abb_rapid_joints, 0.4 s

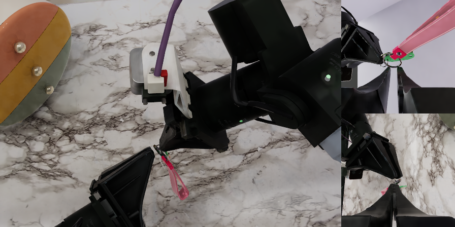R joints 30 104 106 -58 -49 -42, 308 -1 263, -6 84 -54, 100 2 -9, 2. L joints -37 94 22 81 28 113, 293 27 218, 42 -90 14, 46 7 -88, 12. Camera 142 0 754, 38 -2 -92, -10 -99 -2
T_ROB_R: MoveAbsJ [30.3,103.8,106.0,-57.5,-48.9,-42.2], vmax, fine, tool0;
T_ROB_R: g_MoveTo 1.7;
T_ROB_L: MoveAbsJ [-37.4,94.1,21.9,81.2,28.0,112.8], vmax, fine, tool0;
T_ROB_L: g_MoveTo 12.3;

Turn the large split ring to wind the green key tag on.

T_ROB_R: MoveAbsJ [30.4,104.2,106.2,-57.6,-49.2,-42.7], vmax, fine, tool0;
T_ROB_R: g_MoveTo 0.0;
T_ROB_L: MoveAbsJ [-41.0,85.6,20.7,75.6,20.4,98.4], vmax, fine, tool0;
T_ROB_L: g_MoveTo 11.7;
